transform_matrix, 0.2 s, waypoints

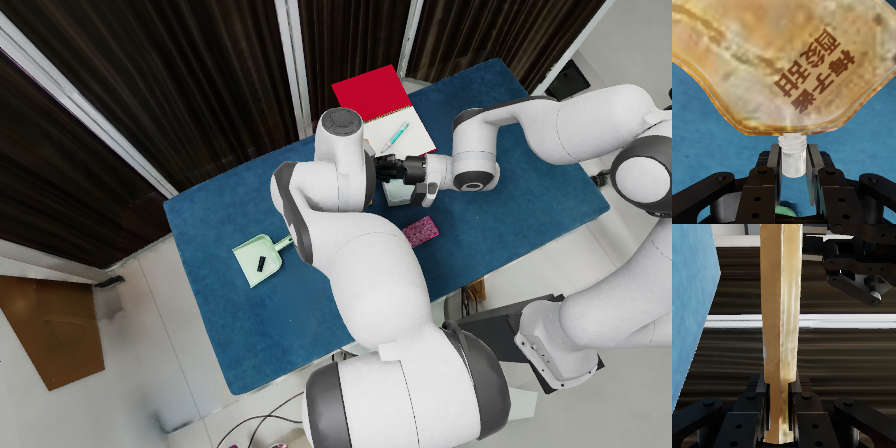R 549 45 174, 46 89 -1, 1 0 100, 10. L 495 155 191, -3 9 -100, -96 -28 1, 15. Camera 169 281 1135, 27 -11 -96, -40 -92 0
right matrix: -0.885 0.009 0.465 0.549 0.465 0.003 0.885 0.045 0.007 1.000 -0.007 0.174; gripper: 0.010
left matrix: 0.274 -0.961 -0.030 0.495 -0.957 -0.275 0.087 0.155 -0.092 0.005 -0.996 0.191; gripper: 0.015

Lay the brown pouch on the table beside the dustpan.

right matrix: -0.886 0.000 0.463 0.550 0.463 0.000 0.886 0.047 -0.001 1.000 0.000 0.175; gripper: 0.000
left matrix: 0.272 -0.962 -0.028 0.495 -0.958 -0.273 0.082 0.154 -0.086 0.005 -0.996 0.191; gripper: 0.000
